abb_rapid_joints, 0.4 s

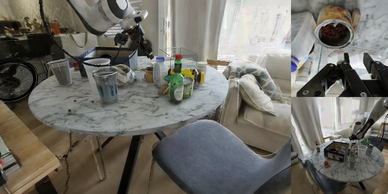R joints -16 33 -2 -109 -37 171 48, 710 -202 120, 43 -26 -86, 51 86 0, 32. Camera 94 -646 275, 70 55 -46, 60 -80 -4
MoveAbsJ [-16.2,32.9,-1.7,-109.3,-37.3,171.0,48.4], vmax, fine, tool0;
g_MoveTo 32.3;

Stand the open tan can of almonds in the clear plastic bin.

MoveAbsJ [-13.4,36.7,-5.3,-108.5,-38.5,174.2,50.9], vmax, fine, tool0;
